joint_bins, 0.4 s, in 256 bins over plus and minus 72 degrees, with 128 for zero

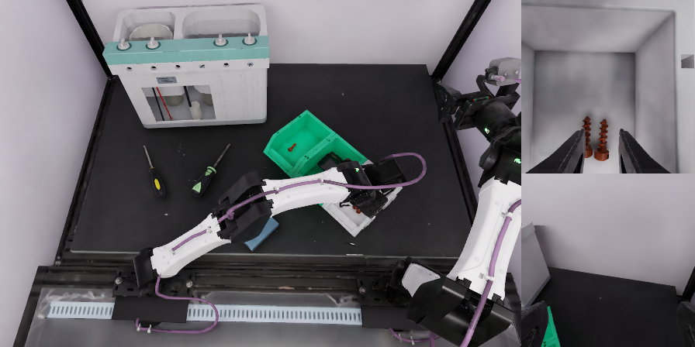R joints -28 61 68 -22 -42 -9, 335 -353 404, 95 26 -19, 26 -96 -1, 86. L joints -68 147 132 -50 -8 -21, 235 -244 59, 28 -35 -89, -73 -69 4, 22. Camera -176 22 955, 47 3 -88, 4 -100 -1

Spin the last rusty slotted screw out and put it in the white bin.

128 128 128 128 128 128 254 128 105 106 135 127 132 61
